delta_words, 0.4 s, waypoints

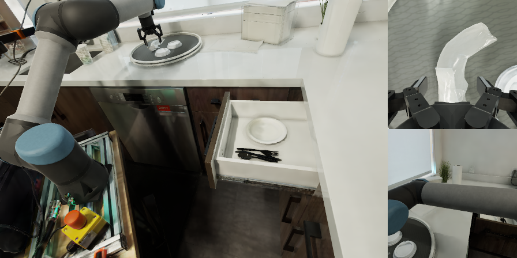R -311 358 1214, -2 99 13, 100 1 10, 75. Camera 420, -11 67 73, 99 16 0

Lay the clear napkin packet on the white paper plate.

R left 1 down 11 away 1 tipaway 0 open 1
